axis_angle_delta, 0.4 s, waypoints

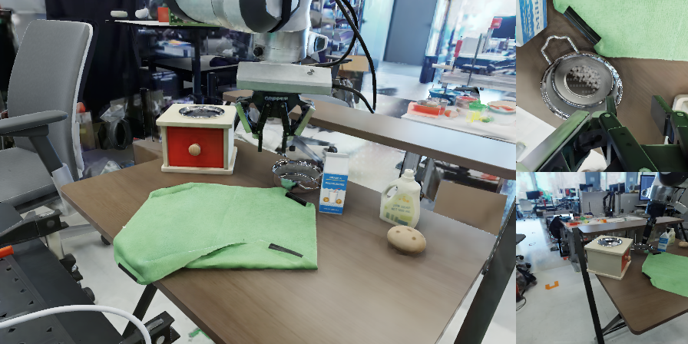R 712 77 84, 12 13 -98, -69 72 1, 41. Camera 245 -346 311, 65 64 -41, 71 -70 4

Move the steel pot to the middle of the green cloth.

position: 1.7 0.2 -4.9; rotation: -0.18 -0.10 0.98 2.7; gripper: 4.0
